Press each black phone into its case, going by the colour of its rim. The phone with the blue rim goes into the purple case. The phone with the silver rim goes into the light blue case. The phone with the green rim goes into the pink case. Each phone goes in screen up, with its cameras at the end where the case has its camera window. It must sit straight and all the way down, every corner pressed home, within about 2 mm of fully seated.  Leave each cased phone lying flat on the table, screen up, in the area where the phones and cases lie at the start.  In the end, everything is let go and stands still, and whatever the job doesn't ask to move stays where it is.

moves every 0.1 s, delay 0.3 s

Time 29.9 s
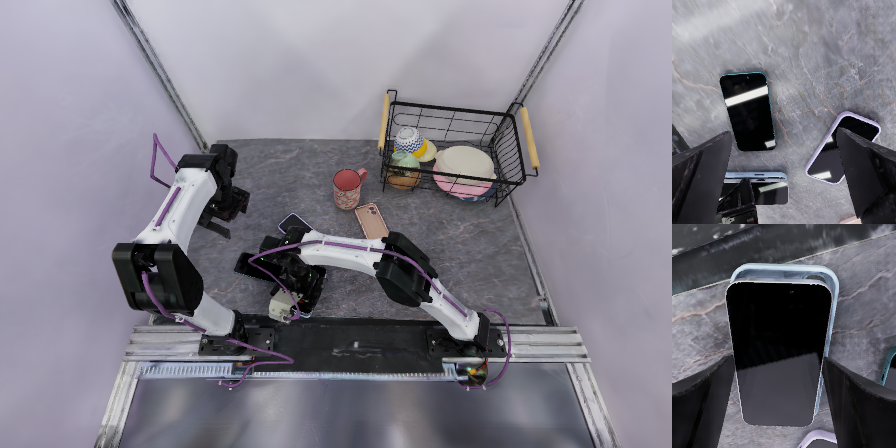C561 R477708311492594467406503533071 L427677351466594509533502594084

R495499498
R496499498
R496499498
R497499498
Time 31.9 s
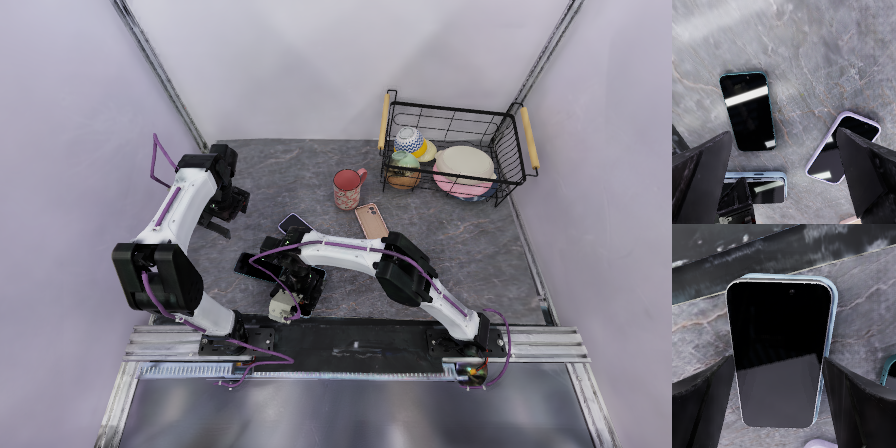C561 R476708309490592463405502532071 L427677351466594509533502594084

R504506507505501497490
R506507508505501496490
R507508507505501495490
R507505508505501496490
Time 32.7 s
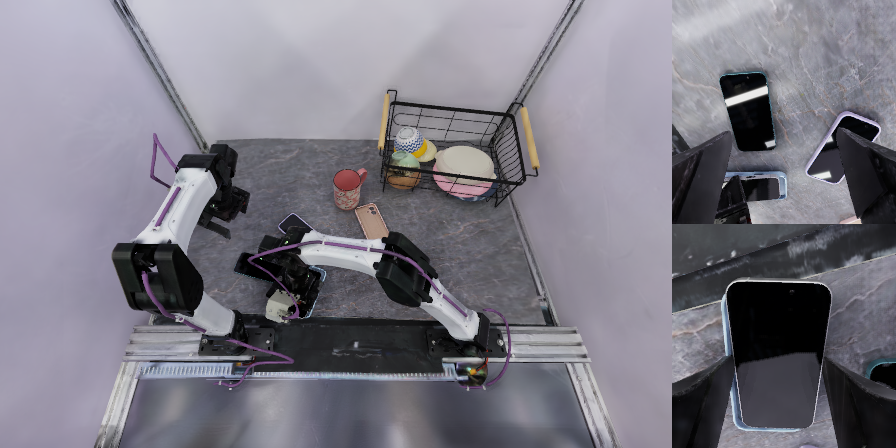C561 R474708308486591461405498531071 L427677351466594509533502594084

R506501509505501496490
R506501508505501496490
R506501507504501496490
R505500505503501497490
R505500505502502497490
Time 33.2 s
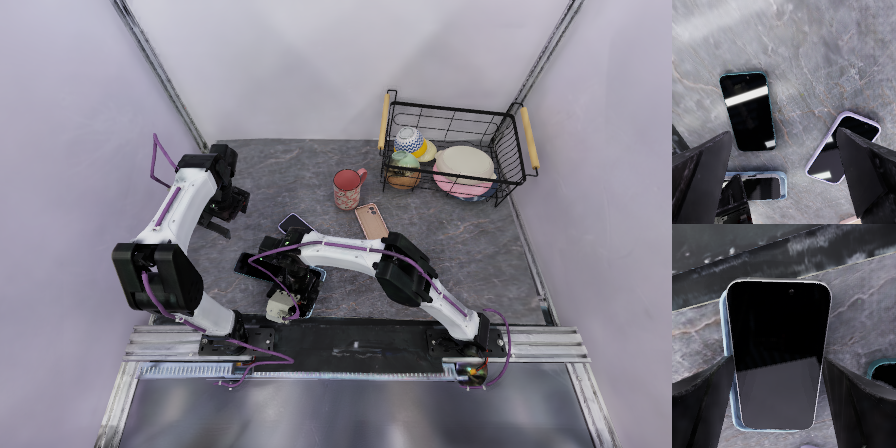C561 R474708308486591462405498531071 L427677351466594509533502594084

R504501503
R503501502
hold
hold
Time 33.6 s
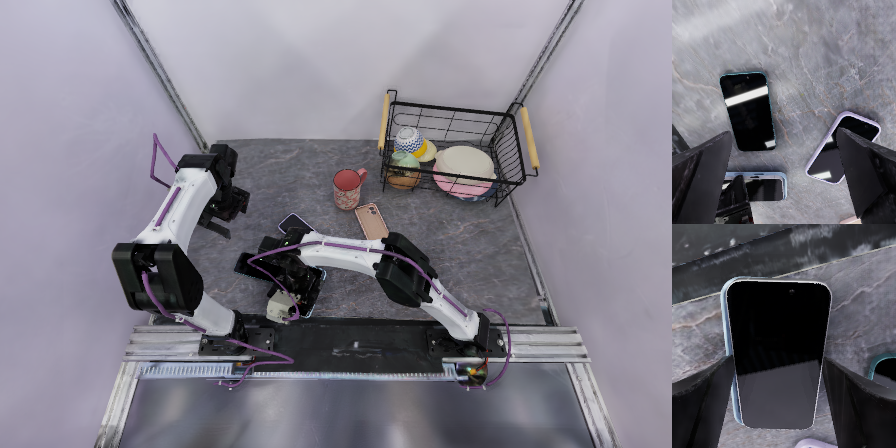C561 R475708309488593465405499532071 L427677351466594509533502594084

R498500500
R497500500
R498500500
R498500499
R499501499
R499501498
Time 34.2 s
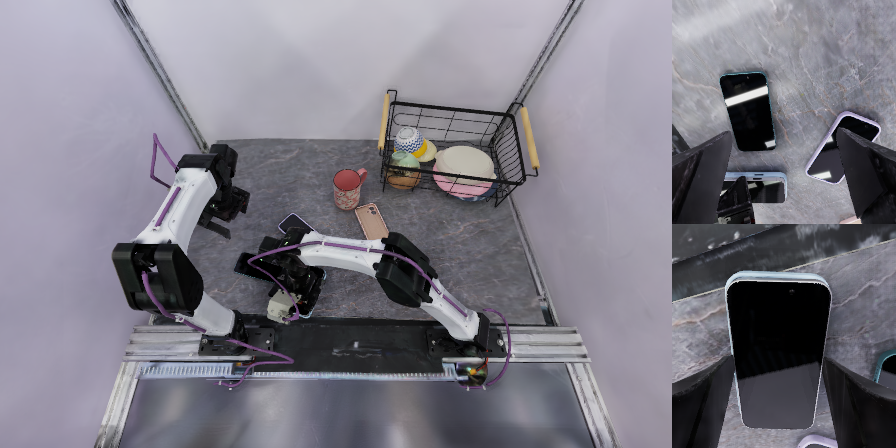C561 R476708310489593466405501532071 L427677351466594509533502594084

R498501498
R499501498
hold
hold
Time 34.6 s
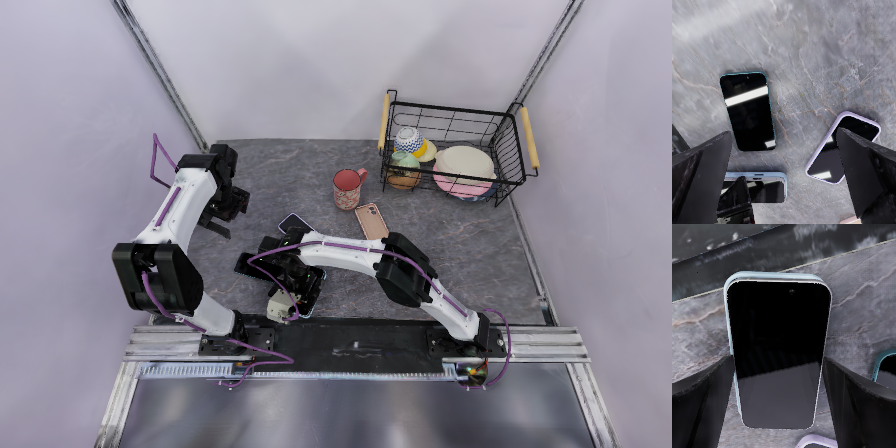C561 R475708310489593466405501532071 L427677351466594509533502594084

hold
hold
R500495503499500501490
R501488505498500501490
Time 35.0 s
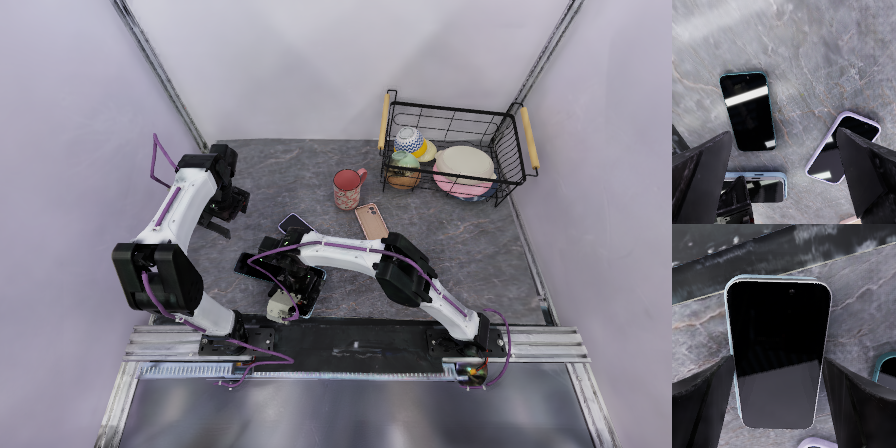C561 R475708309489593465405501532071 L427677351466594509533502594084

R503488507
R505488509
R507497504
R505502497
R503505494
R503507495
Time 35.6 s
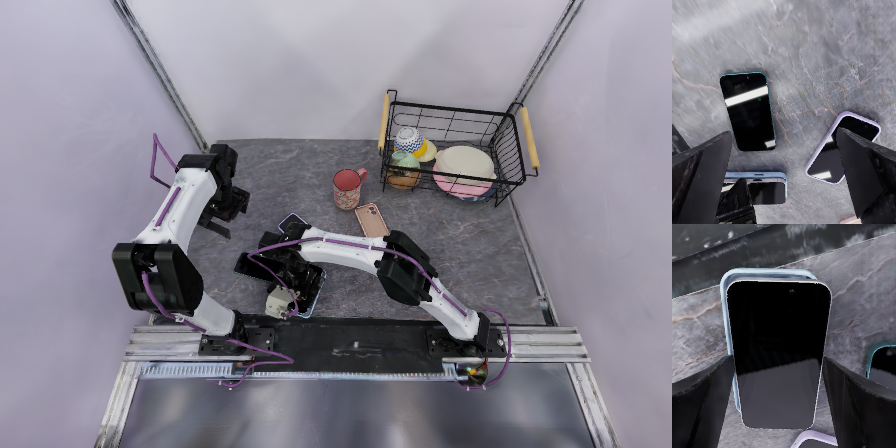C561 R475706311487592464406500534071 L427677351466594509533502594084

R502506496
R500504497
R500503497
R501503497
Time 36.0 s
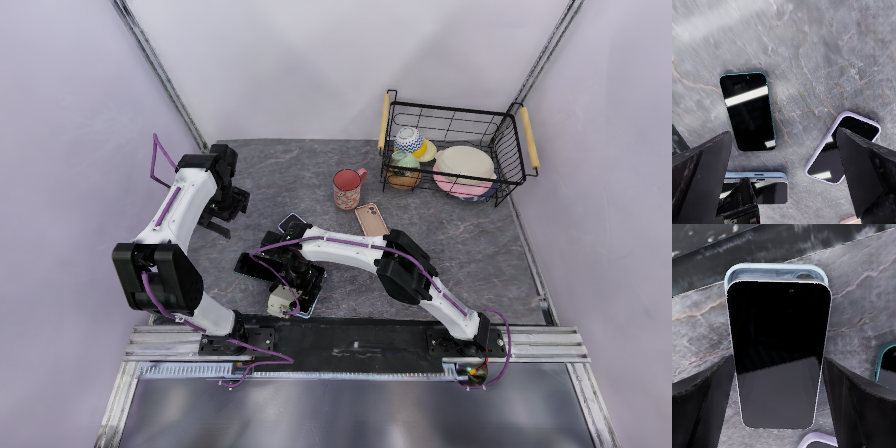C561 R476707311488592463406501534071 L427677351466594509533502594084

R501502496
R501501497
R501501497
R501501497
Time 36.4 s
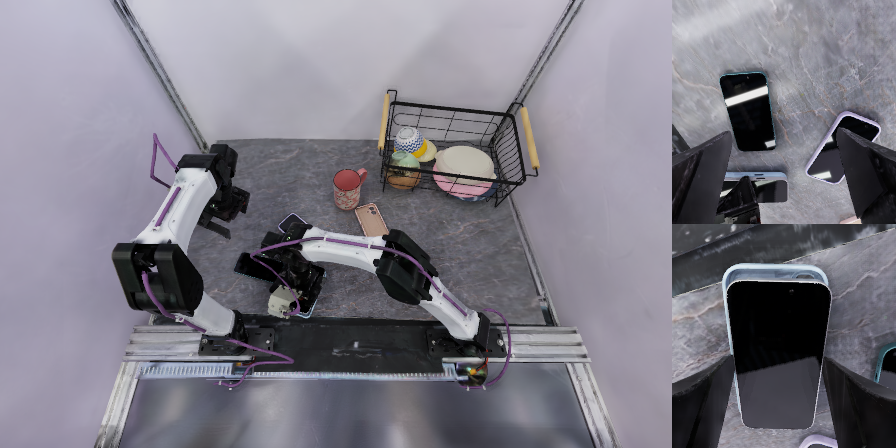C561 R476708311488592463406501534071 L427677351466594509533502594084

R501500497
R501500497
R501499497
R501499497
R501499497
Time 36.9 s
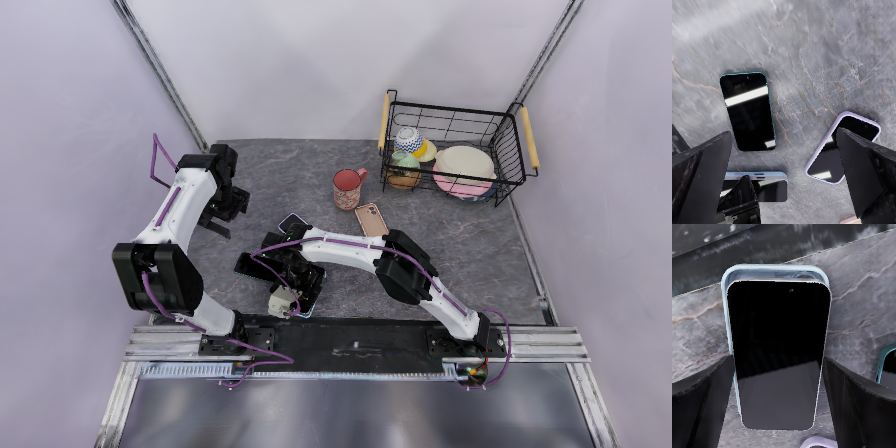C561 R476709311487592463406501534071 L427677351466594509533502594084

R501499497
R501499497
R502492499498499500490
R502486500
R503485499
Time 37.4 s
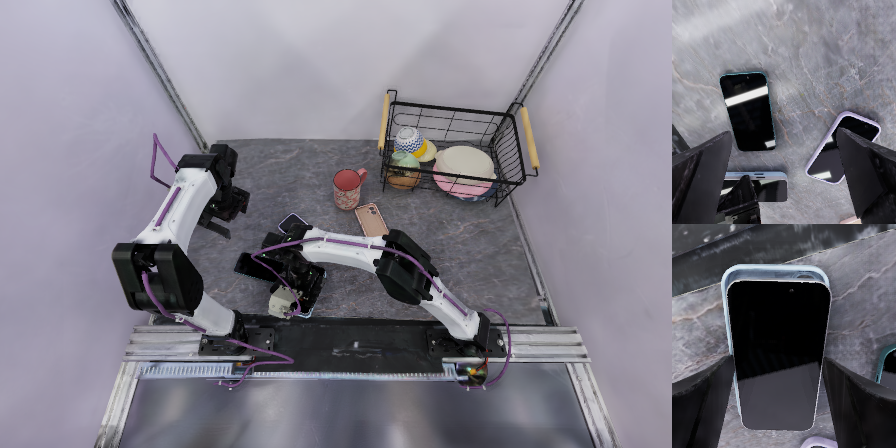C561 R476709311487592464406500534071 L427677351466594509533502594084

R504484499
R500489498
R497493497499500502490
R496495498
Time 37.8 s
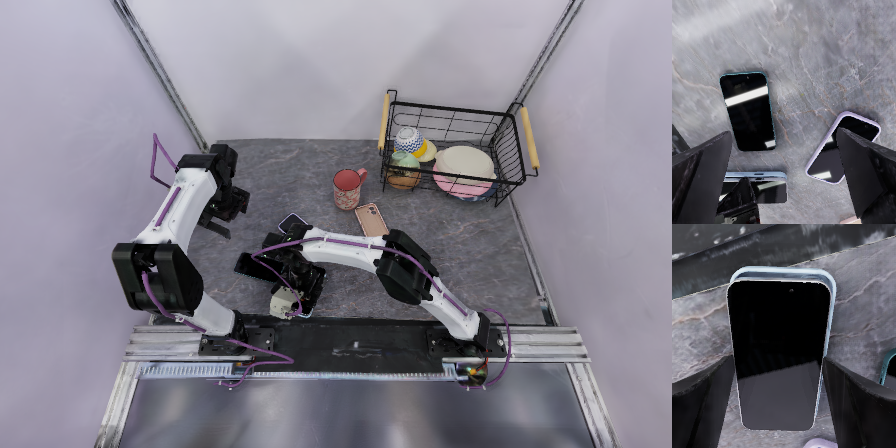C561 R477708310489592462405502532071 L427677351466594509533502594084

R496497499
R495497501
R495498501
R495497501
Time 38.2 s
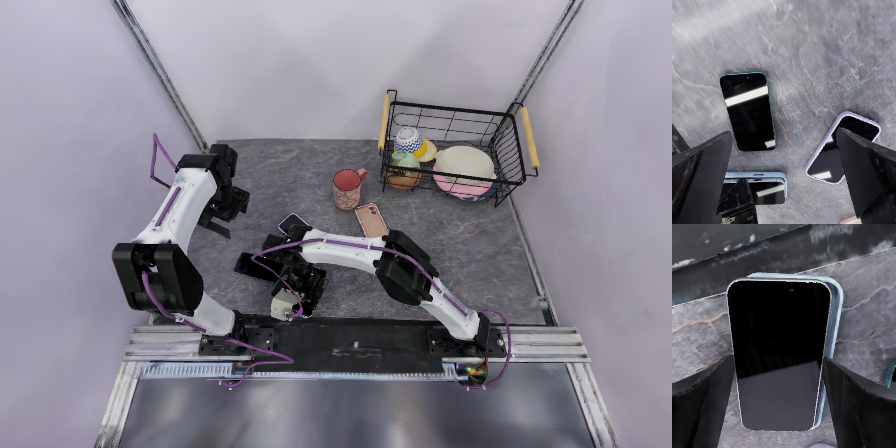C561 R478709309490591461405503531071 L427677351466594509533502594084

R496497501
R496497501
R496497501
R496497501
R496497501
R497497501
R497498500
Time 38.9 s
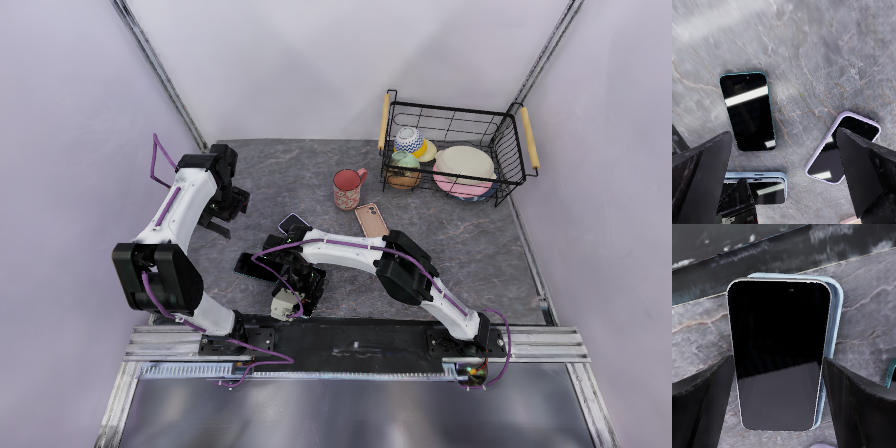C561 R478709309490591461405503531071 L427677351466594509533502594084

R497498500
R497498500
R497497501
R497498500
R497498500
R497498500
R497498500
R499498501
R501499503
R502499503
R502499503
R503493506502501499490
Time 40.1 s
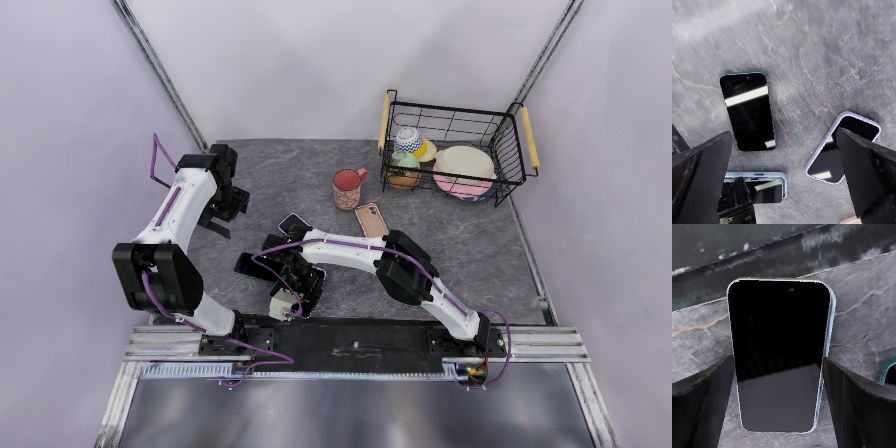C561 R476708308488590459405501532071 L427677351466594509533502594084

R502487510502502500490
R502486513
R503487516
R505495509
R507502504501500497490
R508508501500500496490
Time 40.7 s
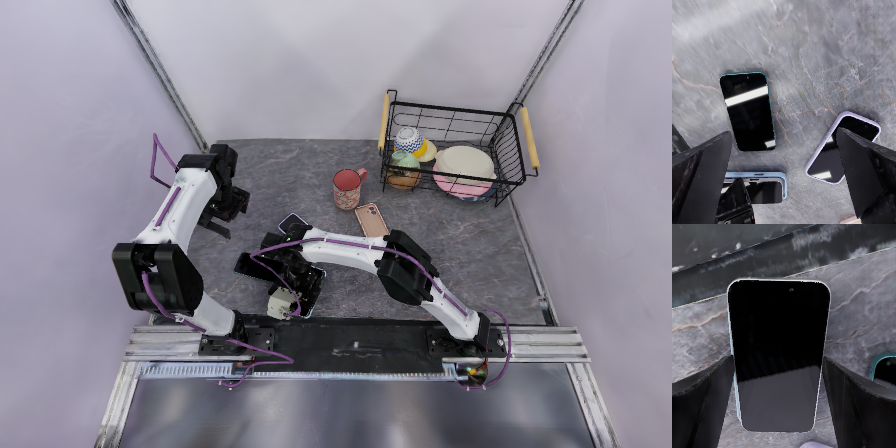C561 R475706309485590460405499532071 L427677351466594509533502594084

R508511501500500496490
R509511503500500496490
R509512503500500496490
R508511503500500496490
R508511503500500497490
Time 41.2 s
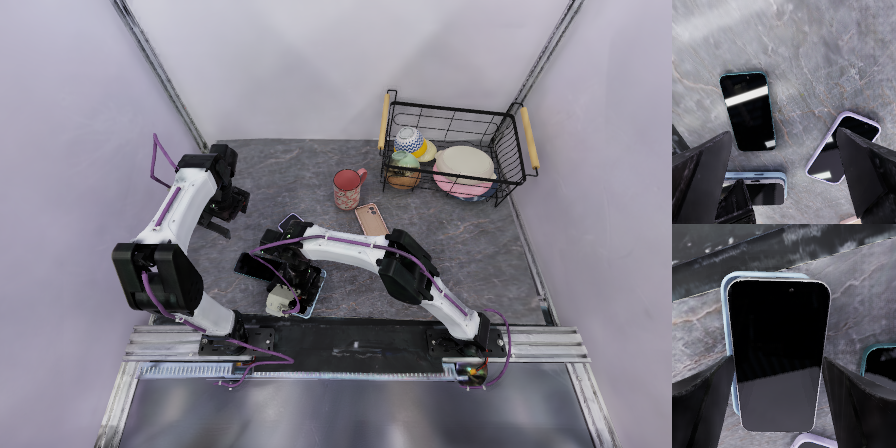C561 R474705310484591461405498533071 L427677351466594509533502594084

R508510503501500497490
R508510503501500496490
R506507503501500497490
R504504503
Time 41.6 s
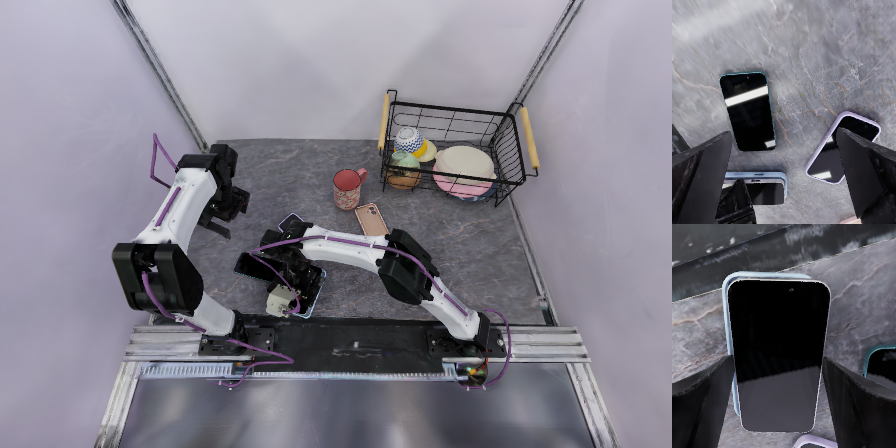C561 R474706310485591460405498533071 L427677351466594509533502594084

R504504503
R503504502
R503503502
R502503501
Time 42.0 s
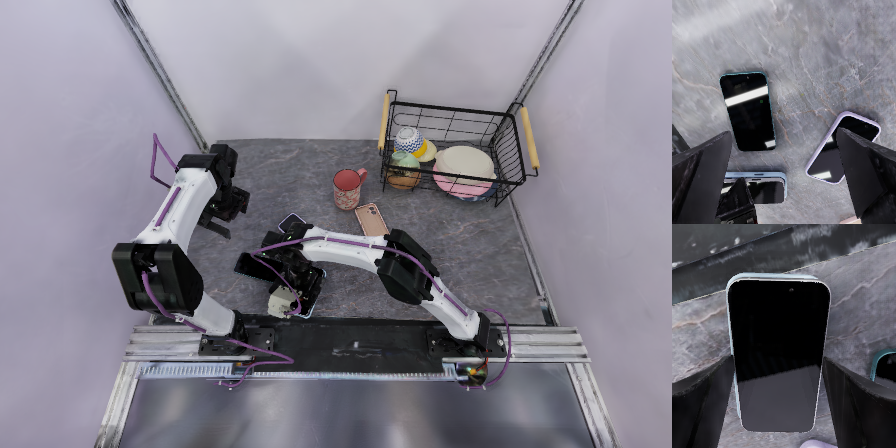C561 R475707310486591460405499533071 L427677351466594509533502594084

R502503500
R502503500
R501502499
R501502499
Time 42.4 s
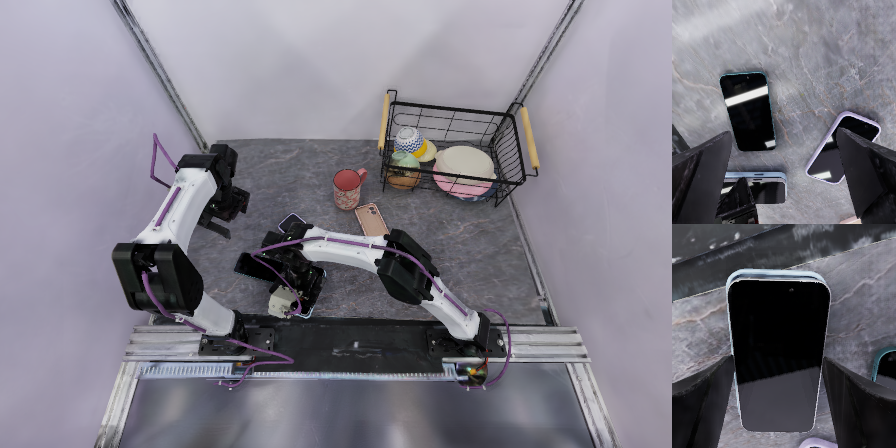C561 R476707310486591461405500533071 L427677351466594509533502594084

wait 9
R501501500499500499514
R500501500499500500510
R500500500499500500509
hold
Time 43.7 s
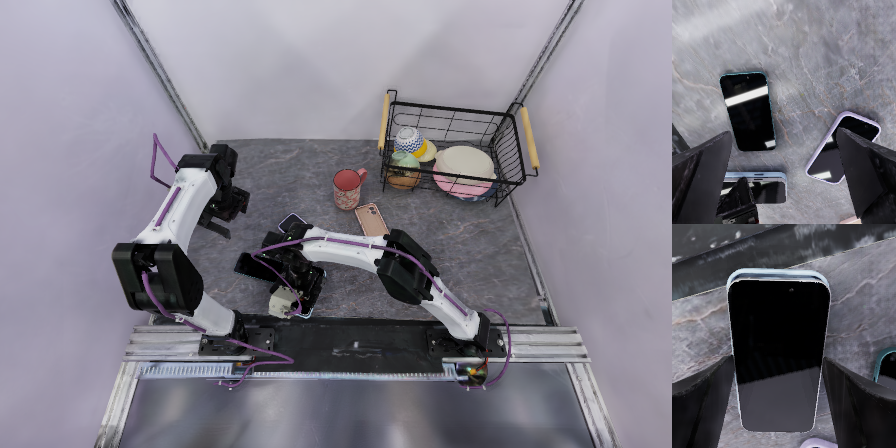C561 R476708310487591461405500532071 L427677351466594509533502594084

hold
hold
R499495500
R499491500
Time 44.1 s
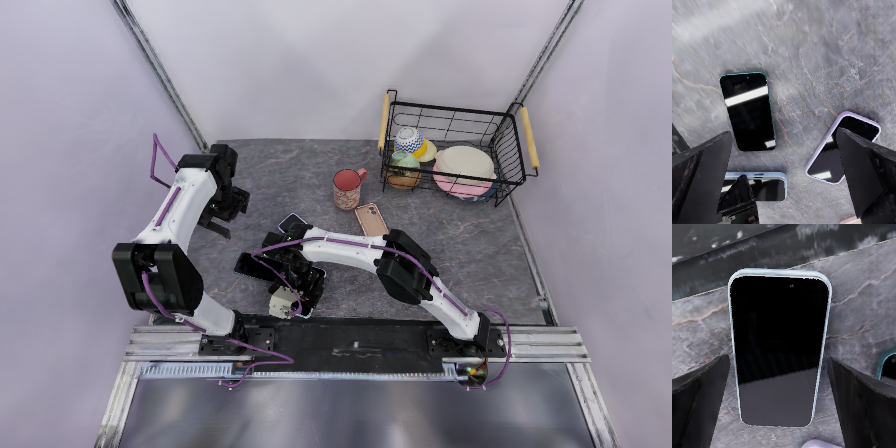C561 R476708310487591461405501532081 L427677351466594509533502594084

R498490500
R498490500
R499493500
R499495500
R498495500
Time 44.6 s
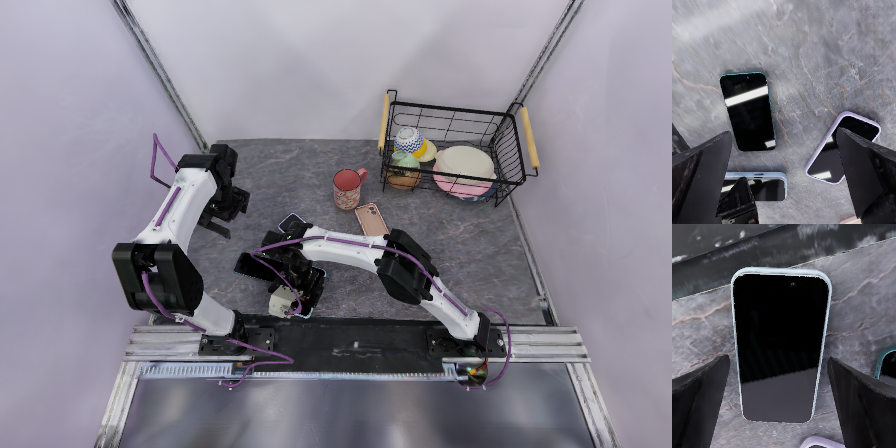C561 R476707310488591461405501532081 L427677351466594509533502594084

R497495500
R497495500
R497496500
R499498500
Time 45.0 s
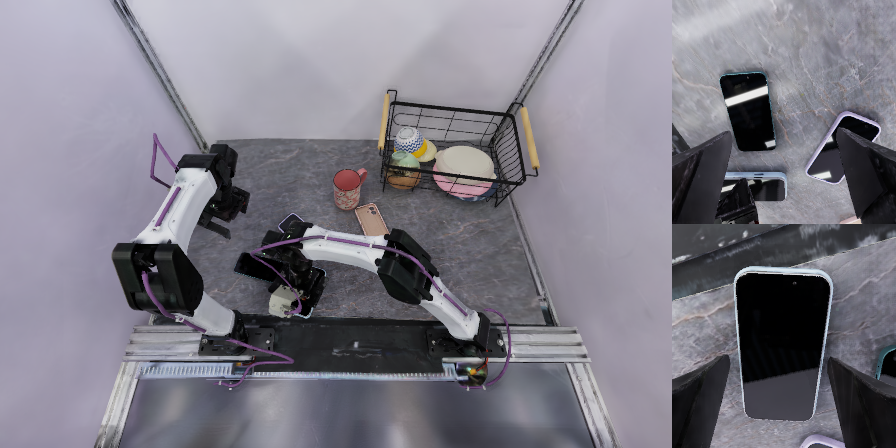C561 R477706310488591461405502532081 L427677351466594509533502594084

R499498500
R499498500
hold
hold
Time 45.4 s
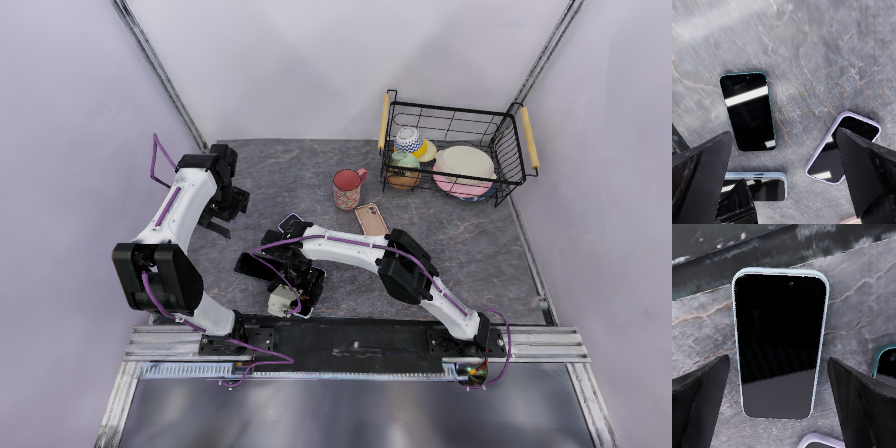C561 R476706310487591460405501532081 L427677351466594509533502594084

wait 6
R500498500504500498460
R501498499507500497460
R501504500506500497460
R503511500505501496487
R503516499504500497492
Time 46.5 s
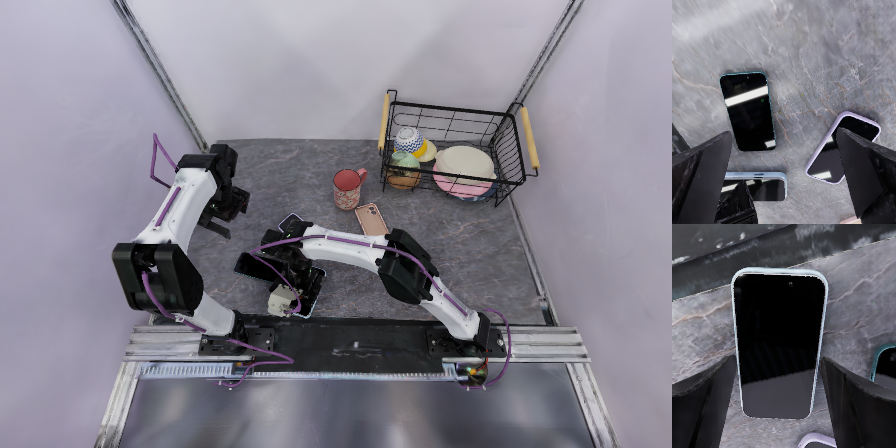C561 R476705310487591461405501532056 L427677351466594509533502594084

R503521498504500497500
R505524497503500497500
R504523497503500498500
R503518498503500498500
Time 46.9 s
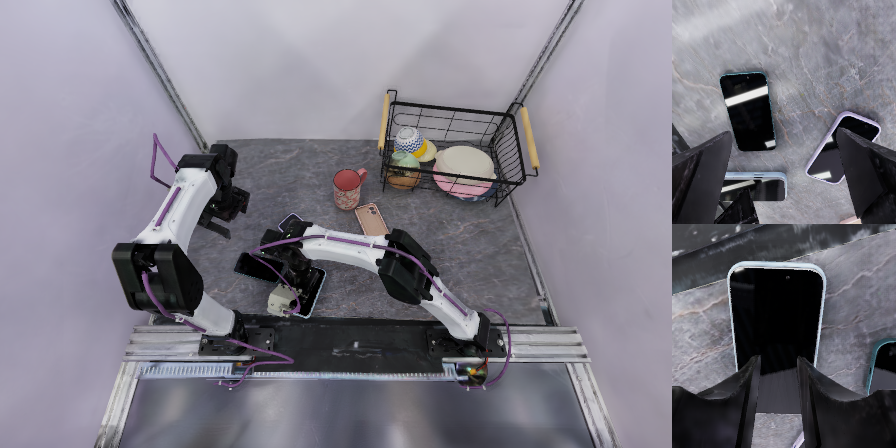C561 R476706311488592463406501533030 L427677351466594509533502594084

R503516497503500498500
R503513497503500498500
R504513497503500497500
R504513497503500497500
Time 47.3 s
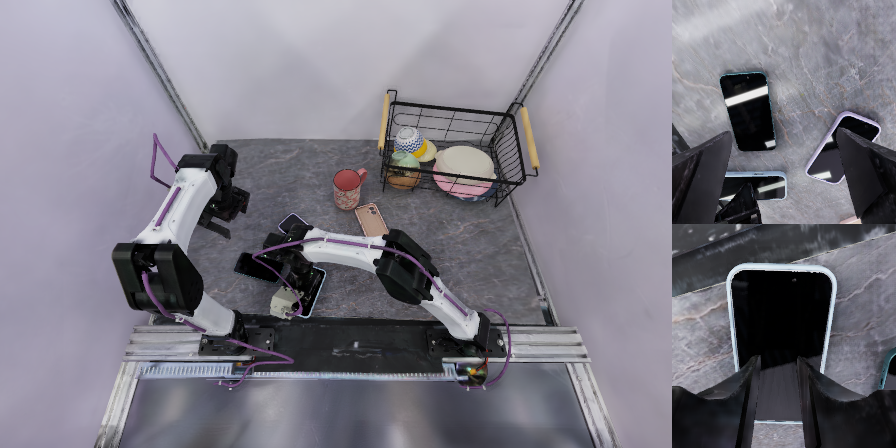C561 R477709311488592463406501533030 L427677351466594509533502594084

R504512497503500497500
R504512497502500497500
R504512497502500497500
R504512497501500496500
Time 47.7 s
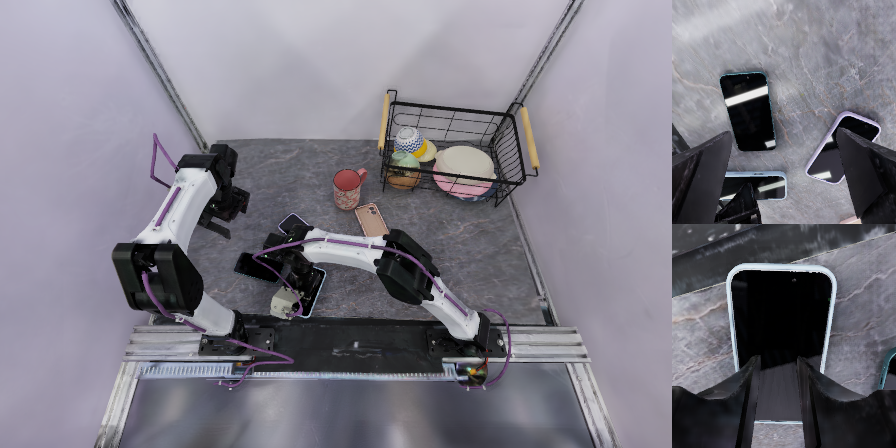C561 R477709311487592464406500533030 L427677351466594509533502594084

R504512497501500496500
R502500498500500496500
R500487499500500497500
R499485499
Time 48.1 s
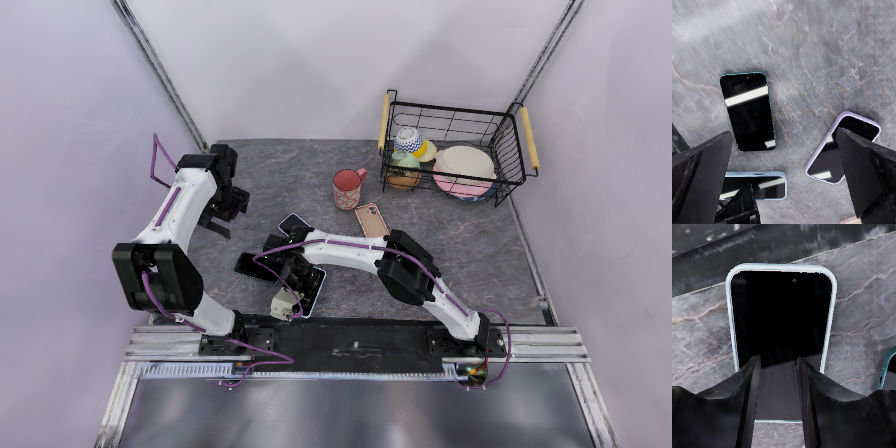C561 R477709311487593465406499533030 L427677351466594509533502594084

R500485499
R504493498500500496500
R505496497499500496500
R503498498500500497500
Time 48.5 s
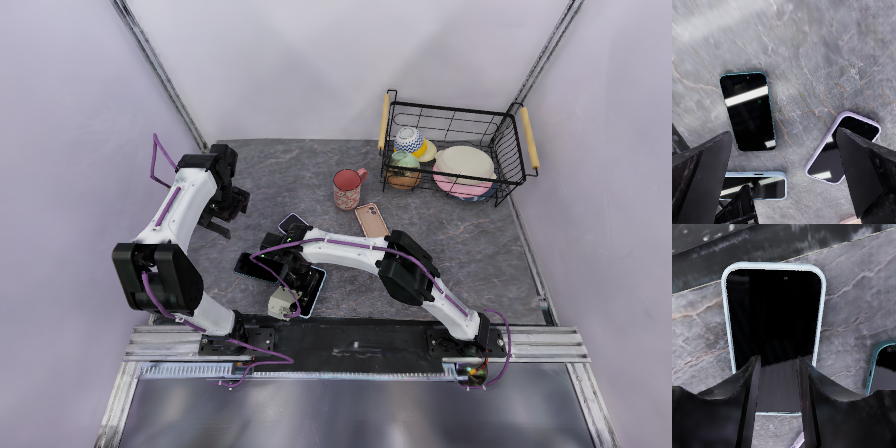C561 R475707311486593466406498533030 L427677351466594509533502594084

R502499498
R502499498
R502499498
hold
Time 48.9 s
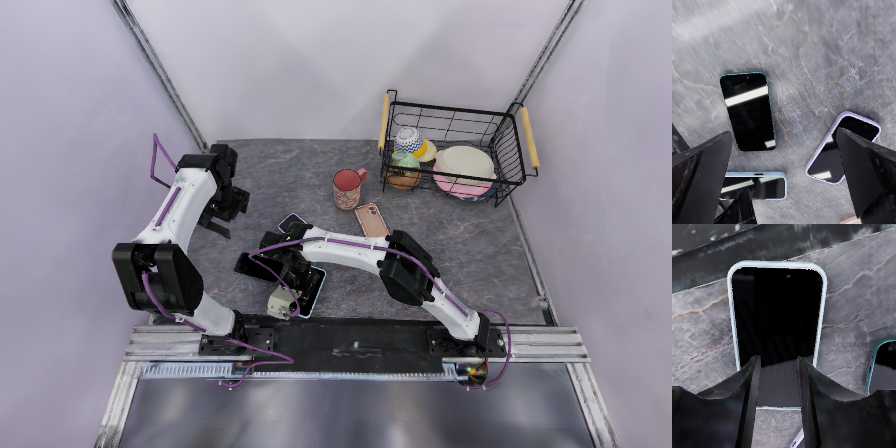C561 R476705311488593466406500533030 L427677351466594509533502594084

hold
hold
R501503500
R501502500
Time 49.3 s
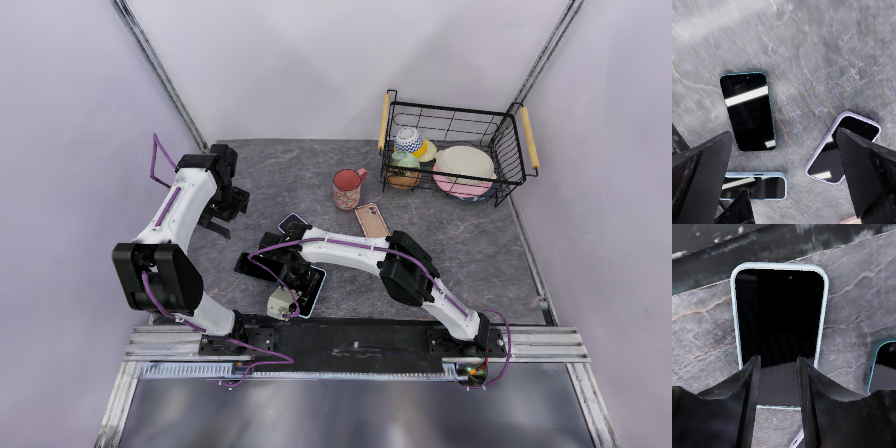C561 R476705311489593466406500533030 L427677351466594509533502594084

R500501501
hold
hold
R499497501500501500540 L496497500504499499500
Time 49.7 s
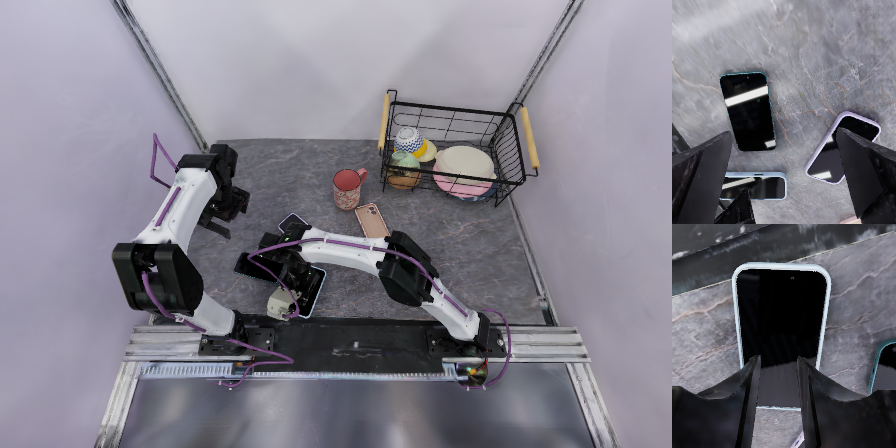C561 R476705311490593466406502533030 L427677351466594509533502594084

R499494502501503500540 L492494500508497499500
R499489505502512501540 L482486497518493500500
R499485508504520502517 L472476495529489500500
R495483514506533505512 L463465493541486502500
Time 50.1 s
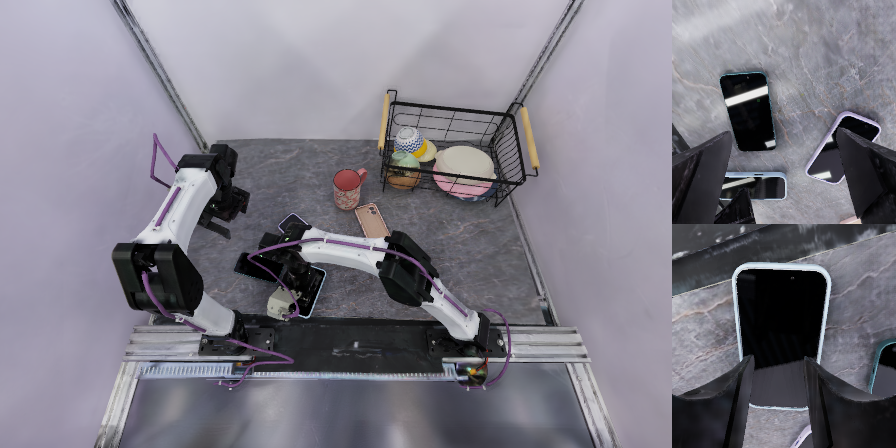C561 R476705311490593466406502533054 L427677351466594509533502594084

R489479521508543508500 L458457494548483505500
R472474527508551514500 L458456494552483508500
R456473533507555519500 L458456494552483510500
R443478536504557522500 L461459494548484512500
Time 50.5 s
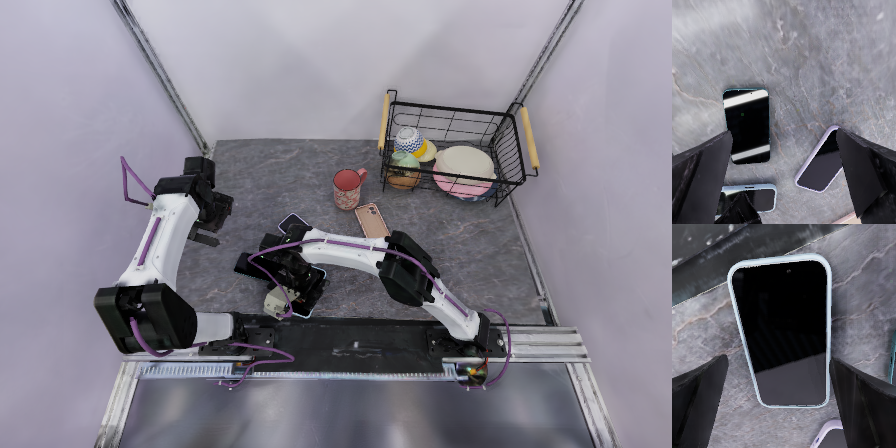C561 R478706311489595470414506550084 L418672345463589526521480596084

R437482538501558523500 L465458495545485513500
R428484540498558526500 L475464501536490512500
R421490542495557527500 L481469504528493510500
R425497539492553527500 L488476509518497507500
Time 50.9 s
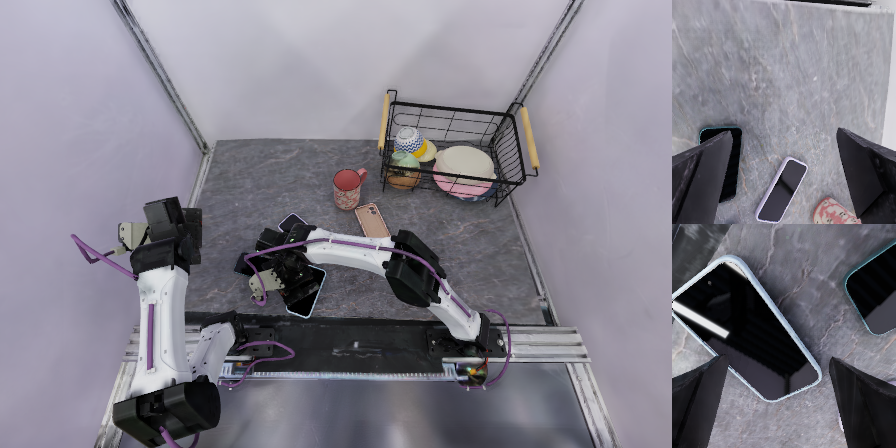C561 R470703317470594486446495584084 L406663337447566553507440580084

R430498537491548526500 L492482510512499505500
R445493531493538523500 L495484509509500504500
R456487527495529521500 L497487508507500503500
R470482521498519517500 L497489507507500503500
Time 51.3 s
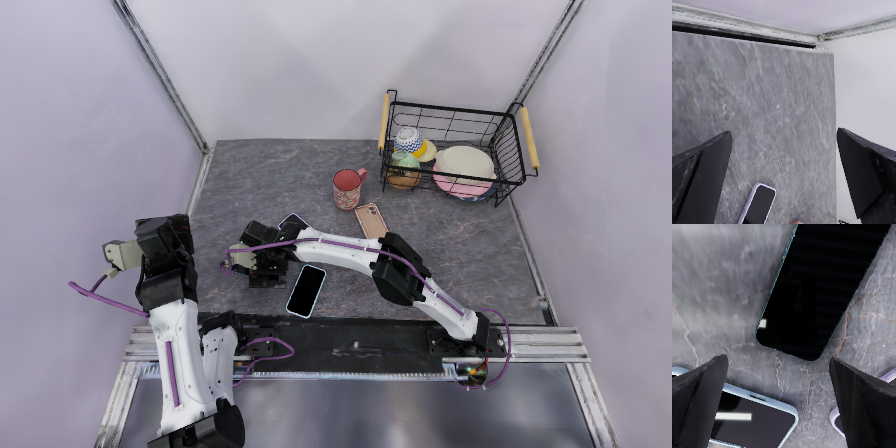C561 R451704325450587503495493600084 L401658335438548562506424565084

R478481518501512514500 L497490506506500503500
R482482517503507511500 L497490505506500502500
R484483516503504510500 L498492504504500502500
R486484515504503509500 L499494503
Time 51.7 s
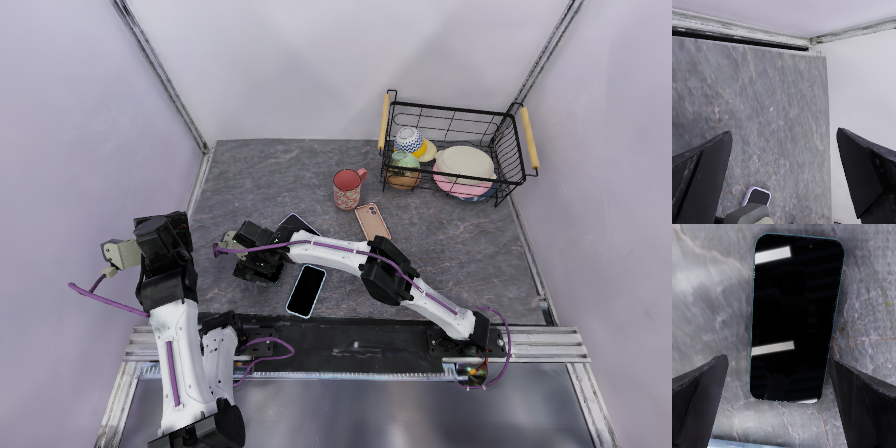C561 R442706328444582511521501598084 L401656336437546563507423563084

R487486514504503508500 L500497502
R488488512503502507500
R491490509503501506500
R493492507502501505500 L501502500
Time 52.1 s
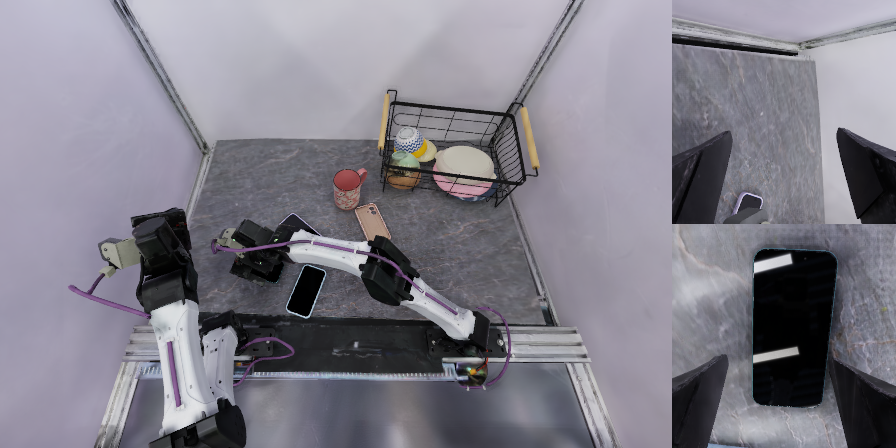C561 R440705329441580513524502597084 L400654337436541565508420559084

R497497505 L501502499
R501500503 L501502499
R503502501 L500502499
R504503499 L500502499
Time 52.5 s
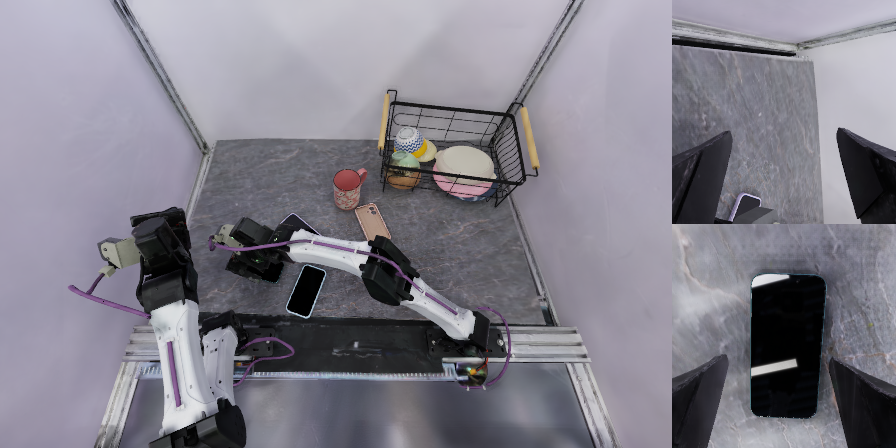C561 R437702331437576516525501597084 L400654337436541565508420559084

R504503498 L500502499
R503502498 L500502499
R501498498
R501497499
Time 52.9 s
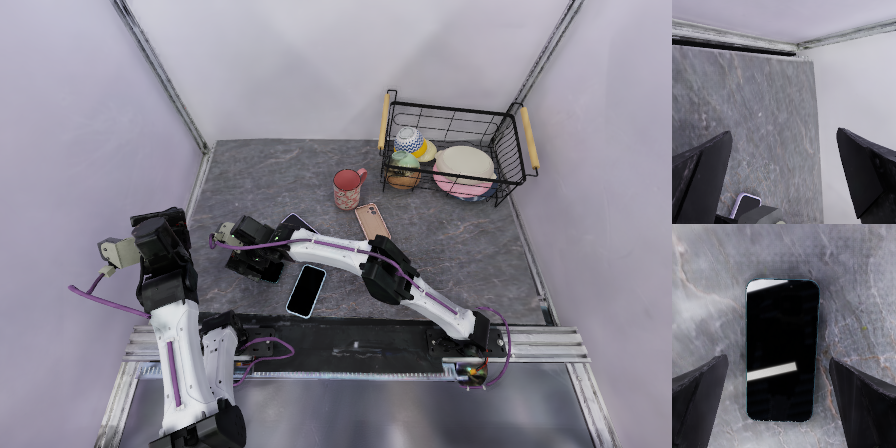C561 R437702332436575516526501597084 L400654337436541565508420559084

R501497499
R501497499
R501497499
R501504500
R502512501
R502516501
R499514503
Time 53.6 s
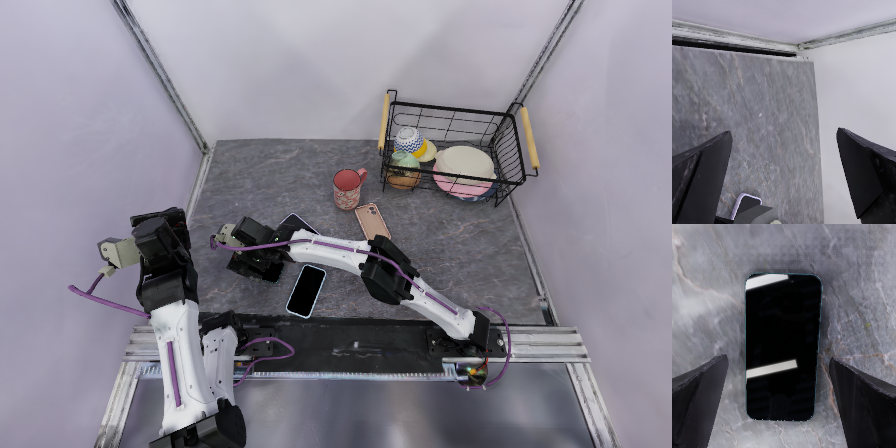C561 R438703332437576516526501597084 L400654337436541565509420559084

R496506504501501503500
R493500506502501504500
R493498505502501504500
R495499504
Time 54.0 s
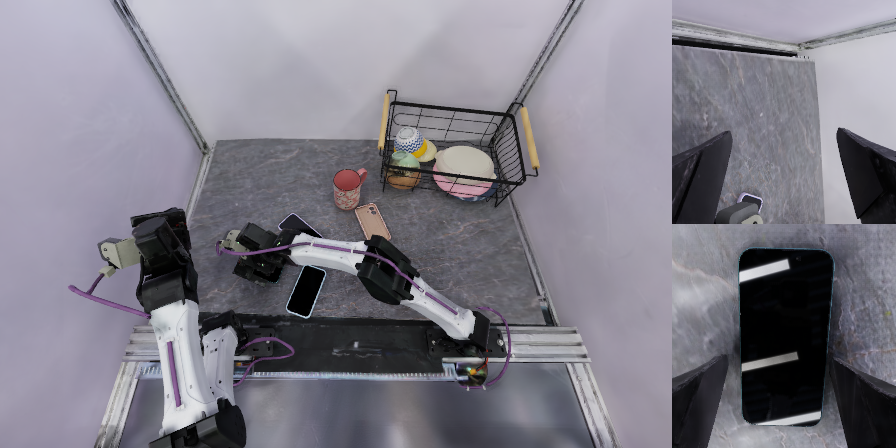C561 R440710331440579515526501597084 L400654337436541565508420559084

R497500503
R497499503
R497499503
R498499502
